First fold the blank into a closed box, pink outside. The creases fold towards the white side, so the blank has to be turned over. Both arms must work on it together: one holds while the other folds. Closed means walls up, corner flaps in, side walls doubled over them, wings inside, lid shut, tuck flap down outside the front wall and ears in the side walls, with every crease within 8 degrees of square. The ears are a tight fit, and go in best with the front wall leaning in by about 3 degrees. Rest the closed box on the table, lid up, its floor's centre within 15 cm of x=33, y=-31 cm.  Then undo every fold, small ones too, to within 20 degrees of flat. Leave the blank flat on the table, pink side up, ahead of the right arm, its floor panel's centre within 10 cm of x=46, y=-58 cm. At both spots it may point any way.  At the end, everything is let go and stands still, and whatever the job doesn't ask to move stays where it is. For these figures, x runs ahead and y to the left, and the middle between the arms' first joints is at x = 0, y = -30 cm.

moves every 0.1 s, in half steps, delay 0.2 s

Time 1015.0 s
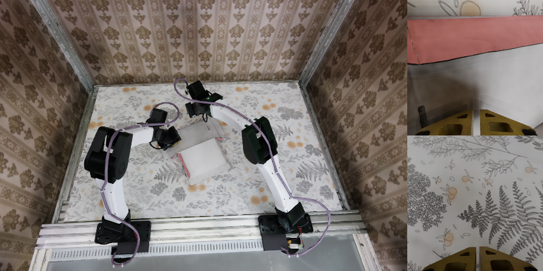C560 R489719412472580554589501545000 L472735378546584528576446536000

R500508500 L477564455478500516500
R506506492 L477564455478500516500
R509502484498500499500 L477564455478500516500
R512500477497500498500 L477564455478500516500
R511482478 L477564455478500516500
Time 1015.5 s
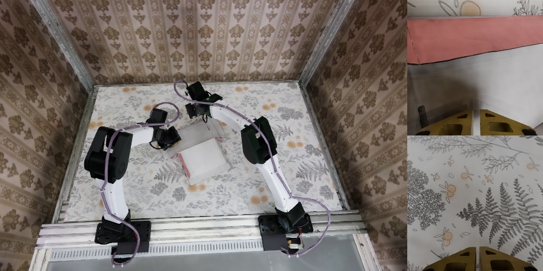C560 R490724411474581552589500545000 L472735378546584528576446536000

R511460473502500504500 L477564455478500516500
R514448465504500505500 L477564455478500516500
R512432464507502508500 L477564455478500516500
R509420472510502510500 L477564455478500516500
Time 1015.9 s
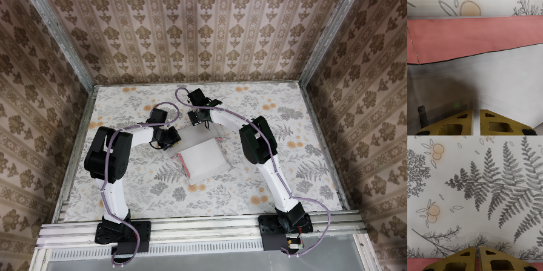C560 R494731407478585547589499545000 L472735378546584528576446536000

R508430473507502508500 L477564455478500516500
R499438484508502509500 L477564455478500516500
R498442486507502508500 L477564455478500516500
R496442485508502509500 L477564455478500516500
